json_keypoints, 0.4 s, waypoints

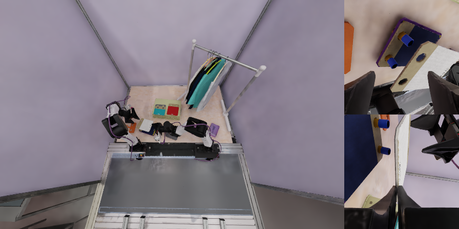R 189 192 94, 12 97 -23, 7 22 97, 4. L 235 360 108, 15 -48 -87, 27 -82 50, 72. Camera -164 -15 962, 47 3 -88, 1 -100 -3
{"right": {"points": [175.1, 76.1, 122.0, 188.3, 189.3, 82.8, 190.0, 194.6, 105.7]}, "left": {"points": [217.1, 417.0, 211.9, 247.7, 321.7, 131.2, 222.5, 397.5, 84.9]}}

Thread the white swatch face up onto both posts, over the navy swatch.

{"right": {"points": [164.6, 76.2, 104.5, 184.2, 188.9, 66.9, 186.1, 193.3, 86.4]}, "left": {"points": [217.0, 417.0, 211.8, 247.7, 321.3, 131.3, 222.2, 398.0, 84.6]}}
